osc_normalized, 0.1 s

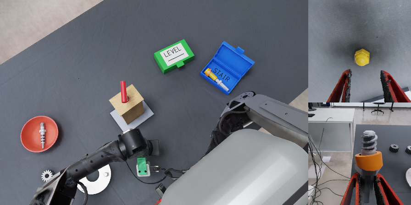R 125 150 176, 2 96 -26, 100 -2 1, 13. L 295 39 62, -6 -9 -99, 60 80 -11, 38. Camera 222 61 919, 21 -17 -96, -63 -77 0

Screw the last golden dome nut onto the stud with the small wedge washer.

[0.000, 0.000, 0.000, 0.000, 0.000, 0.000, 1.00, -0.002, -0.016, -0.046, 0.001, -0.006, 0.000, 0.26]
